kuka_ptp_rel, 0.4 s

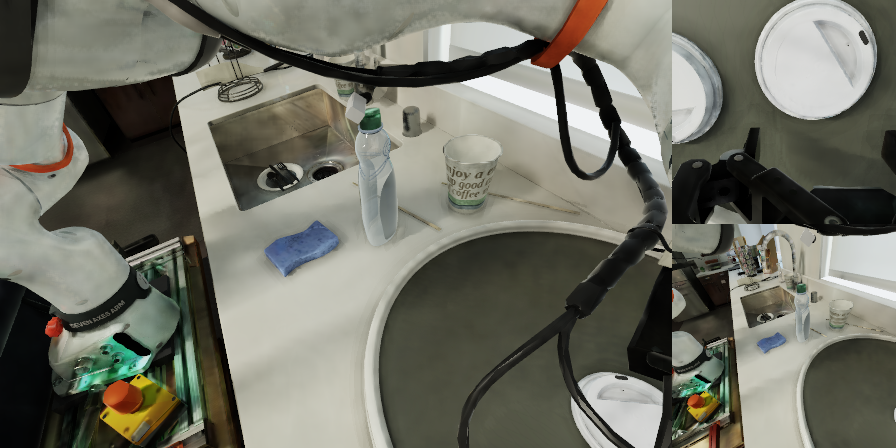R joints -30 46 -21 -69 17 113 18, 536 -527 56, -1 0 -100, 94 33 -1, 88. Camera 283 -482 415, 20 71 -67, 89 -41 -18

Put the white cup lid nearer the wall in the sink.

PTP_REL {A1 0.03, A2 -0.03, A3 -0.06, A4 -0.09, A5 0.05, A6 0.03, A7 -0.05}
